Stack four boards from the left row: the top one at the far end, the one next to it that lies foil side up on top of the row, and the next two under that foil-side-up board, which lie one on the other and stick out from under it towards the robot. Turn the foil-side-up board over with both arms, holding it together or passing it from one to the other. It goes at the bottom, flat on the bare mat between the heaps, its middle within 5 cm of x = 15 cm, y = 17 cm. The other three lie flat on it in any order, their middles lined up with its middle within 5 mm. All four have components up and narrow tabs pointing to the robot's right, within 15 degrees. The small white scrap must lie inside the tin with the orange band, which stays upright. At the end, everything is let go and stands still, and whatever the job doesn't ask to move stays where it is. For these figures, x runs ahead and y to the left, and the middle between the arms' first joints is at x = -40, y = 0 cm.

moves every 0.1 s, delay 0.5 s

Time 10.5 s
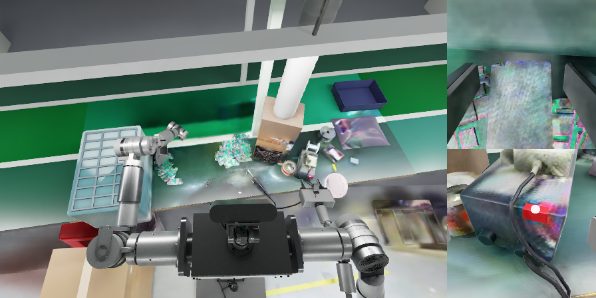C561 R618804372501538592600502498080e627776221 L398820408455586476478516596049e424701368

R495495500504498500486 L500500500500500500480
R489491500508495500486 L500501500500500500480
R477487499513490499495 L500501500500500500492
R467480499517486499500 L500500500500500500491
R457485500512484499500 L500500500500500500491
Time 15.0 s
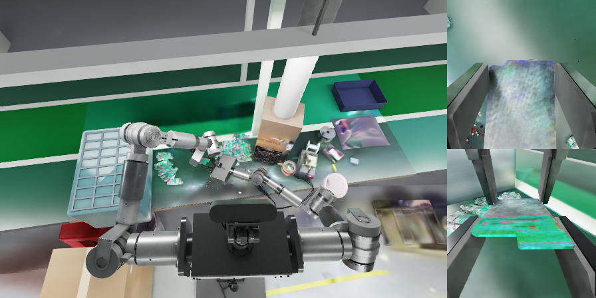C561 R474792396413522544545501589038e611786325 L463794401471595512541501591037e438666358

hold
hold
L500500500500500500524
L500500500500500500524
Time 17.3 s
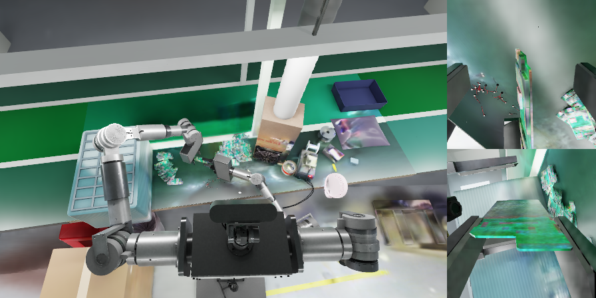C561 R473790395412521543506594466038e583792297 L464794401511599494541501591060e404674363

R500499501468508517490
R499499500483504509504e496498498
R499499500497501502490e505502502
R500501500500500499493
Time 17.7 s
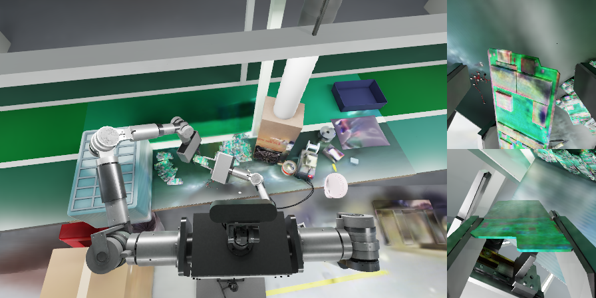C561 R473789396412521543467540414038e571789290 L464794401520597490540501591060e397679363

R500500500500500500494
R500500500500500500493
hold
hold
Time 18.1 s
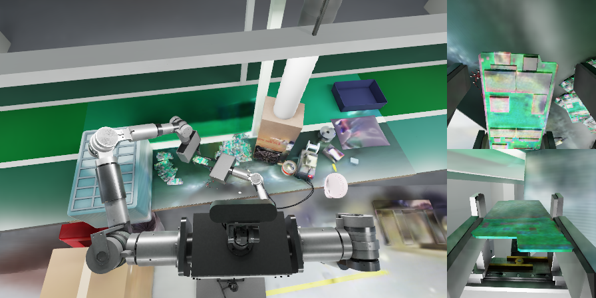C561 R473789396412521543455499410038e567787288 L464794401521597490540501592060e396680363

L500499501500500500488
L500498501500500500488
L500498500500500500475
L500499500500500500478
L499500500500500500491
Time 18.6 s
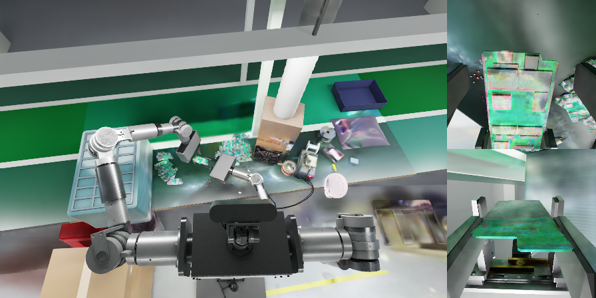C561 R473790396412521543455498411038e567787288 L464794401521597490540501592060e396680363

L499500500500500500491
L500500500500500500491
hold
hold
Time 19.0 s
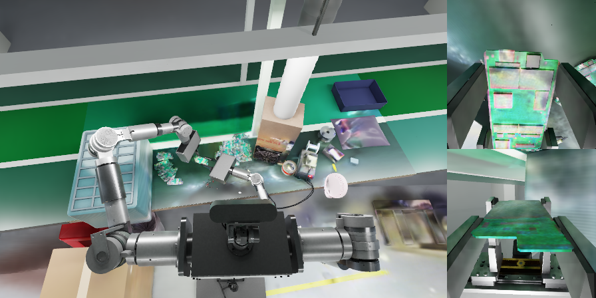C561 R473790396412521544455498411038e567787288 L464793401521597489540501592038e395680363

hold
hold
R500500500500500500521
R500500500500500500521
R500500500500500500507
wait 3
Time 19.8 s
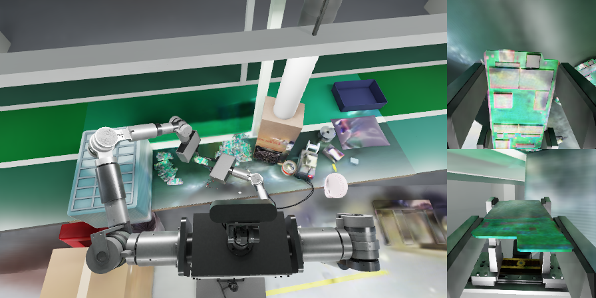C561 R473790396412521543455498411045e567787288 L463793400522597489540501592038e395680363

R509498495
R518495491
R533494484500499498500e533516492
R545494477500499496500e545519490
R544504478499496483486 L499505503501497501490
R535511478496493472486 L499509505501495502490
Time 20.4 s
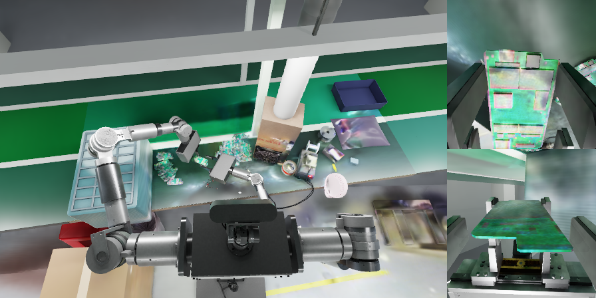C561 R474789396412521543455499410058e569788288 L463793400522597489540501592038e395680363

R530506484496492467495 L497519509501489503490
R526507485496491465500e511487568 L497527515502483504490
R524504487497490465500e505479572 L496530515502483505490
R525506486497489463500 L496531514502483505490
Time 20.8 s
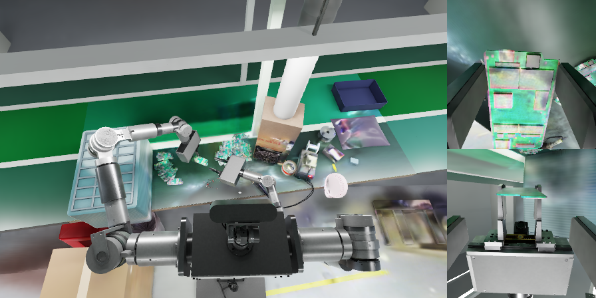C561 R488788388413528540458500409054e579792287 L463794401522597490539501592038e396680363

R524509485495491466500 L496529512502484504490
R523512483494492469500 L497525511501486504490
R524520482493495475500 L498523507501491503490
R524526480493499481500e502494512 L499523504501495502490
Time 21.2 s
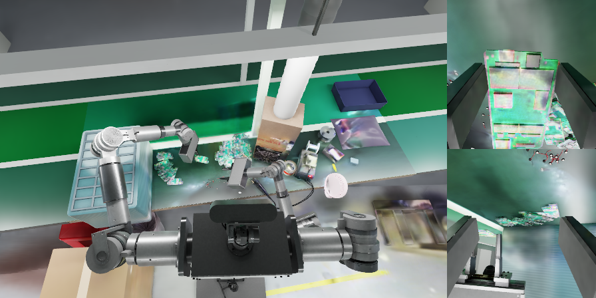C561 R501794377434571524474508404046e584789306 L462802406519598496519500598038e400681364

R522526482493500485500e506499507 L499520501
R520523487494500488500 L500517500
R513515490496501492500 L501512499
R508510493498500495500 L501508499
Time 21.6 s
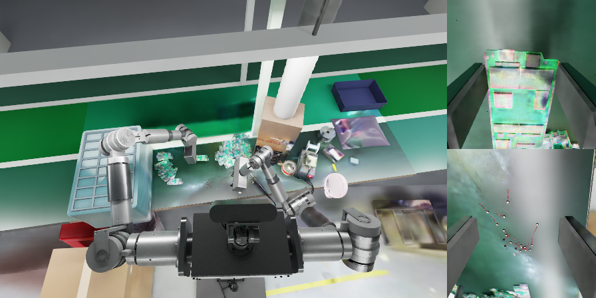C561 R513800369475596510491508401046e580780326 L460813412513599503496498600038e409685366

R503505497 L500504500
Re503498505
Re503498505
hold
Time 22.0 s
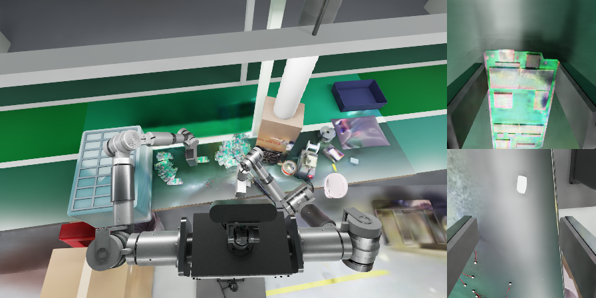C561 R521810362495600500492500400046e581778328 L460821413512599503492498600038e412690367

hold
hold
L500500500500500500514
L500500499500500500511
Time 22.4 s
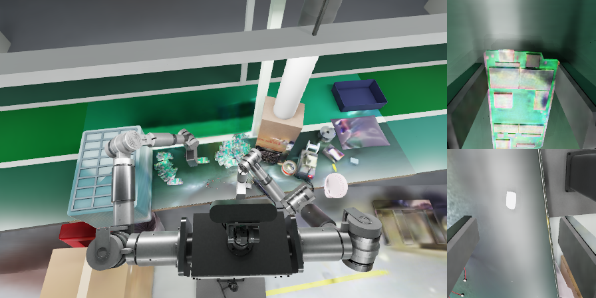C561 R523812360499600499492499400046e581778328 L460822413512599503492498600038e412692368

hold
hold
hold
hold
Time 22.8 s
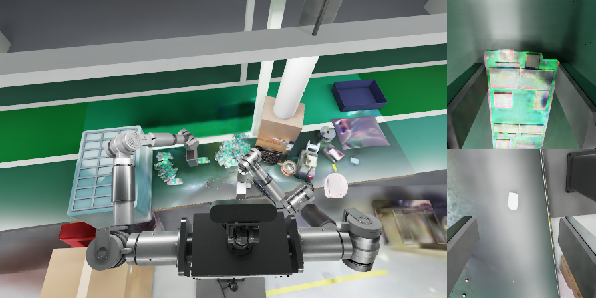C561 R523812360499600499492499400046e581778329 L460822413512599503492498600042e412692368

L500491500
L500482500
L486478500499496500500
L472477499498492501500
L455486498497488503500
L444495497496485503500
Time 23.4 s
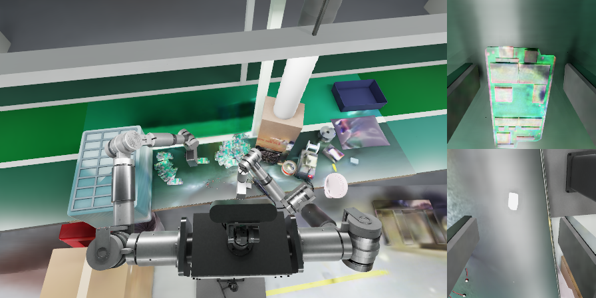C561 R523812360499600499492499400046e581778329 L460822412511599503492498600049e412691367

L440498496496484503500
L440498496496484503500
L444498496496485503500e480492495
L448498496496486503500e484493495
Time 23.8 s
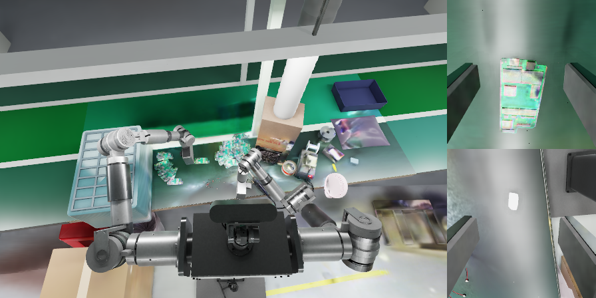C561 R523812360499600499492499400046e581778329 L453814412510600501485500599049e407684366

L458499498497490503500
L469501498498492502500
L484506498499495501500
L495510500
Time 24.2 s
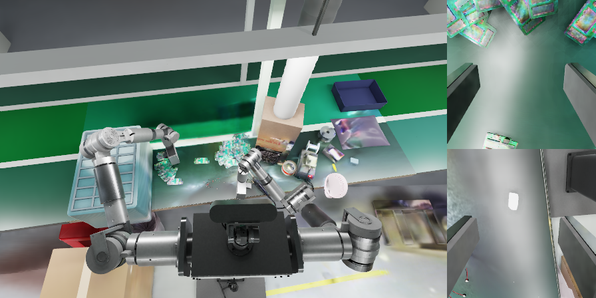C561 R523812360499600499492499400046e581778329 L428814409505600496462506592049e395681364

L499507500
L500502499e505500501
Le505498501
hold
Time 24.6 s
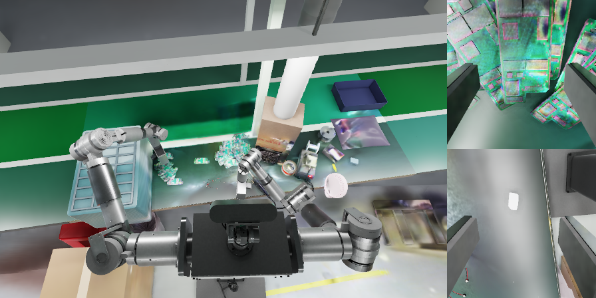C561 R523812360499600499492499400046e581778329 L412814407502600492450508586049e390680363

hold
hold
hold
L501505500
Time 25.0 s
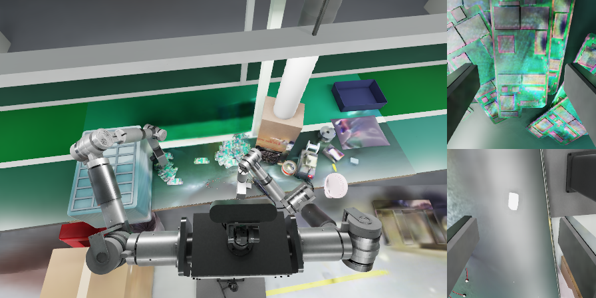C561 R523812360499600499492499400046e581778329 L411816406503600492448509585049e390681363

L502510501
L502512500
L501512498499500499500
L500509498
L500506499
L500503500e505499501
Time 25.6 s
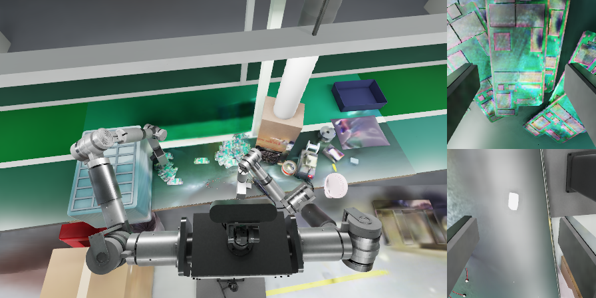C561 R523812360499600499492499400046e581778329 L411817407502600492448508585049e391682363

Le505498501
hold
hold
hold
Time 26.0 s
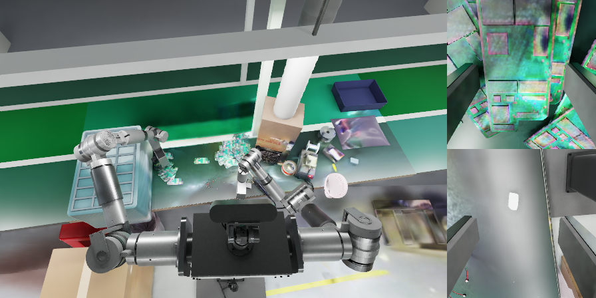C561 R523812360499600499492499400046e581778329 L412821407503600492448509585049e391685364

L500500500500500500485
L500500500500500500485
L500500500500500500495
hold
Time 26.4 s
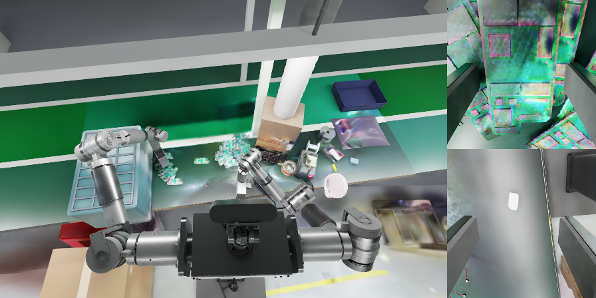C561 R523812360499600499492499400046e581778329 L412822407504600491448509585049e392685364

hold
hold
L500491501500500500506
L499482502
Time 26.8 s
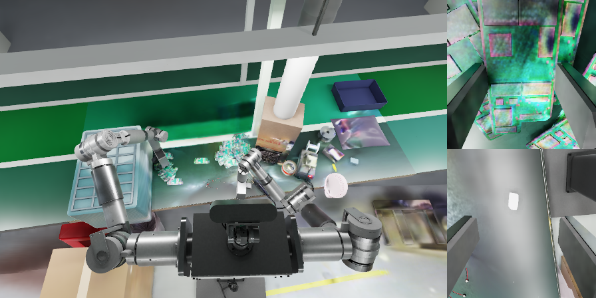C561 R523812360499600499492499400046e581778329 L412822406504600491448510585038e392685364

L511479504501503500500
L524478504502507501500
L541487505503511501500
L554497505503514501500
L559502504503515501500
L559503503503516501500
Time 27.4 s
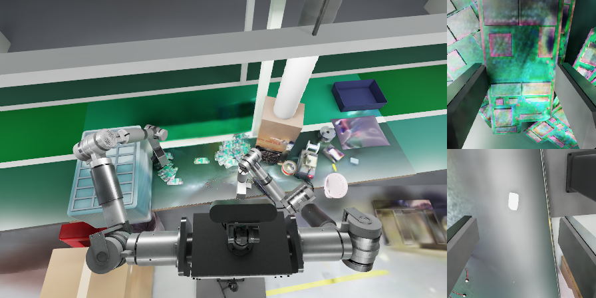C561 R523812360499600499492499400046e581778329 L413818407503600492449509586038e393682364

L557503502503515501500
L557503502503515501500e546507499
L551503502502514502500e542508498
L546502502502512502500
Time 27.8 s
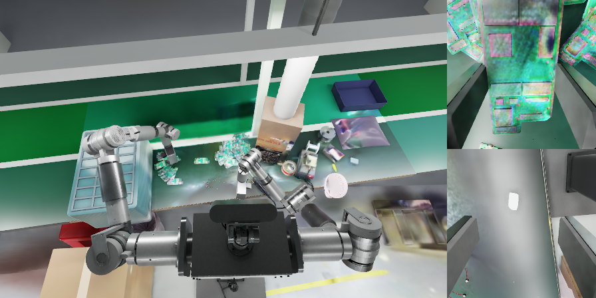C561 R523812360499600499492499400046e581778329 L430813409501600495464505593038e404679365

L537506501502509500500
L528509501502507500500
L515514500501504501500
L506519499
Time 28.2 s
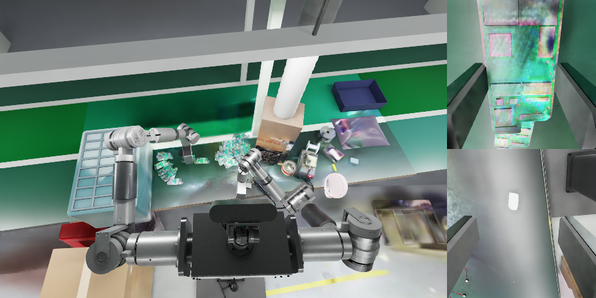C561 R523812360499600499492499400046e581778329 L453814412499600500485500599038e422681366

L501516498
L500511498
L500505499e495507502
Le494504502
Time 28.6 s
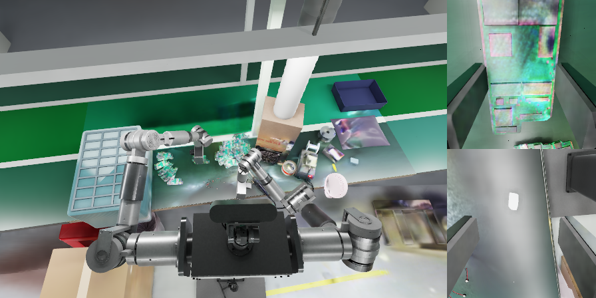C561 R523812360499600499492499400046e581778329 L467816413498600503497497600038e432686365

hold
hold
hold
hold
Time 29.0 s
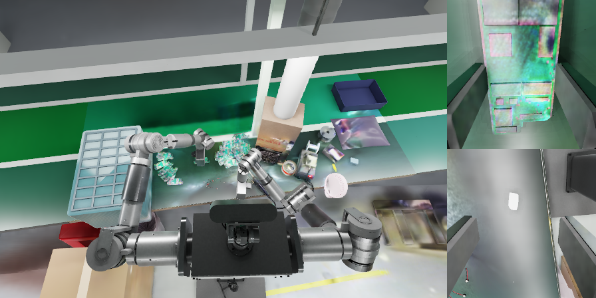C561 R523812360499600499492499400046e581778329 L468822413497600503498497600038e434690366

L500500500500500500514
L500500500500500500510
hold
hold
hold
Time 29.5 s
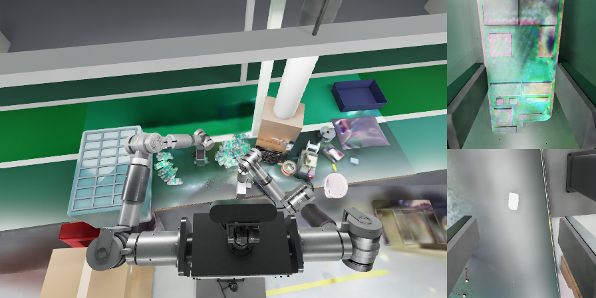C561 R523812360499600499492499400046e581778329 L469822413497600503499497600038e433691366

hold
L500490500
L500481500
L484479500499497503500
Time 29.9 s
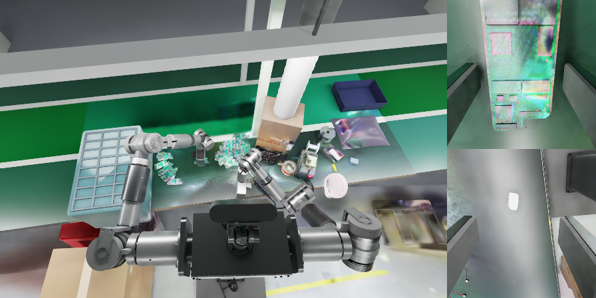C561 R523812360499600499492499400046e581778329 L469822413497600503498497600048e433691366

L468480499498493506500
L453488498496490509500
L443495498496489511500
L440499497496489512500
L440500495495488512500
L440499496496488512500
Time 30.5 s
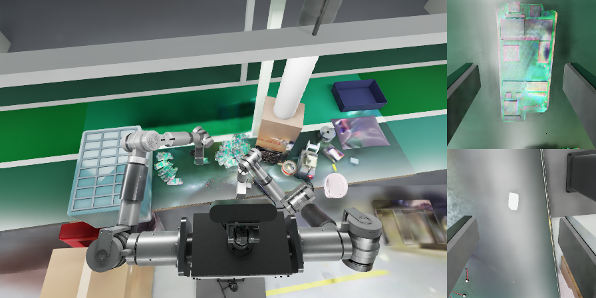C561 R523812360499600499492499400046e581778329 L464816412494600501495498600048e431687365

L440500495496489512500
L444500495495489511500
L448500496496489511500
L458502497497491509500e499515502
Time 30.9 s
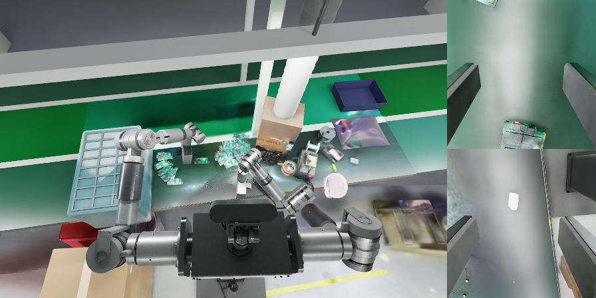C561 R523812360499600499492499400046e581778329 L440813409478597492479503598048e427685366

L467503497497494506500
L483507499499497503500
L495511500
L499507500
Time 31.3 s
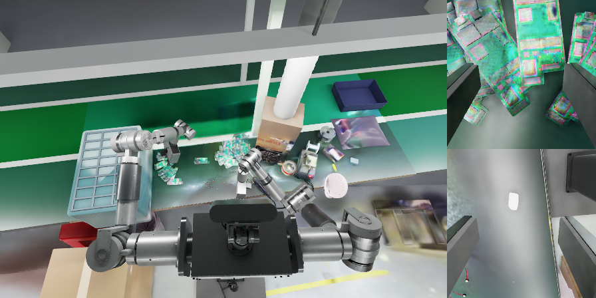C561 R523812360499600499492499400046e581778329 L415813407463591480462505592048e424690367

L500502499
hold
hold
L495504498
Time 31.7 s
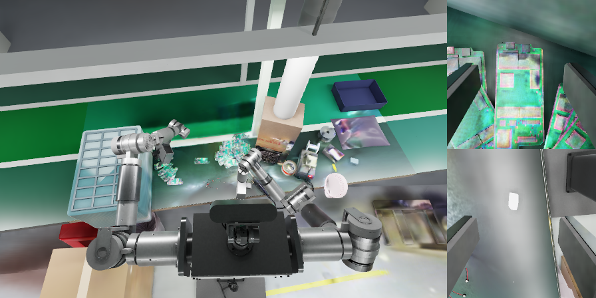C561 R523812360499600499492499400046e581778329 L404815406458587474454504589048e423695368

L491509496500501501500
L493511495
L497512496
L499510498
L500507499
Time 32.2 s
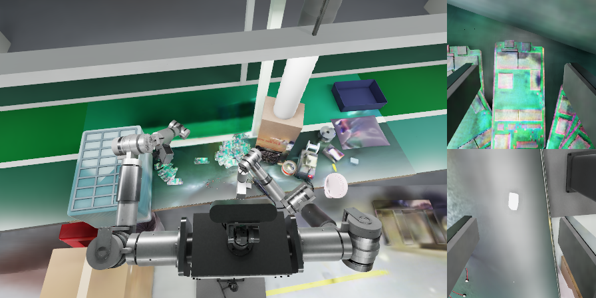C561 R523812360499600499492499400046e581778329 L404816406458587474454504589048e423697368

L500503500
Le506501500
Le506501500
hold
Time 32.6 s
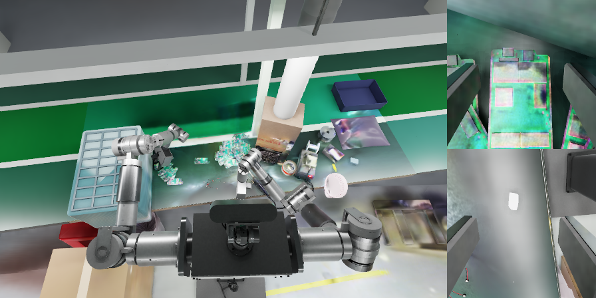C561 R523812360499600499492499400046e581778329 L401821404457587474455504589048e423699368

hold
hold
L500500500500500500480
L500500500500500500480
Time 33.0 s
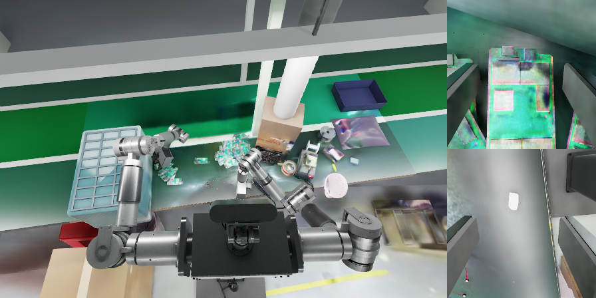C561 R523812360499600499492499400046e581778329 L401822404457587474454504589048e424700368

L500500500500500500492
L500500500500500500491
L500500500500500500491
L505491503
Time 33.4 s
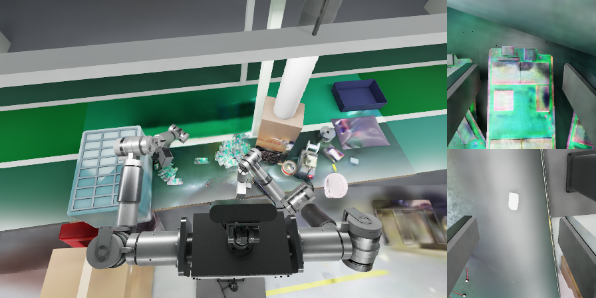C561 R523812360499600499492499400046e581778329 L401822404457587474455504589042e424700368

L509482505
L527481508501504500490
L543481510502508501490
L557488509502512501490
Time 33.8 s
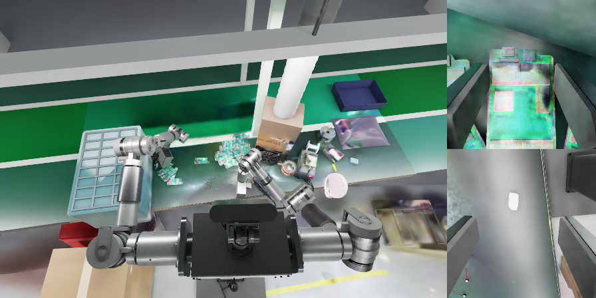C561 R523812360499600499492499400046e581778329 L401822404457587474455504589037e424700368

L564496508503515501490
L566499506503515501490
L566499505502515501490
L562500505502515501490
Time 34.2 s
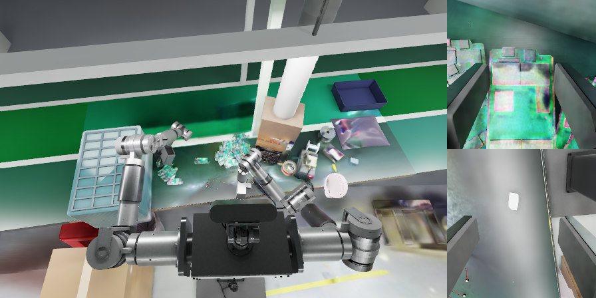C561 R523812360499600499492499400046e581778329 L405817405456586475456504590037e426697368

L558501504502513500490
L548502503502511500490e519517490
L539505502502509501490e513520492
L524514499500505500490
